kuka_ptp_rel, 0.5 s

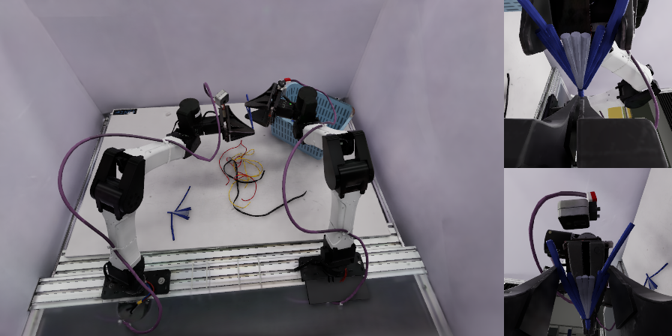R joints 7 113 75 47 -61 90, 453 -83 275, 37 93 6, 14 1 -99, 54. L joints -28 117 83 34 57 -79, 374 -80 259, 8 -100 -1, -19 -2 98, 3. Camera -186 -46 864, 57 -4 -82, -8 -100 -1

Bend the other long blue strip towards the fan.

R: PTP_REL {A1 0.17, A2 -0.03, A3 -0.07, A4 0.17, A5 -0.18, A6 0.00}
R: GRIP(45.1)
L: PTP_REL {A1 0.03, A2 0.00, A3 0.05, A4 -0.04, A5 -0.03, A6 0.34}
L: GRIP(0.0)
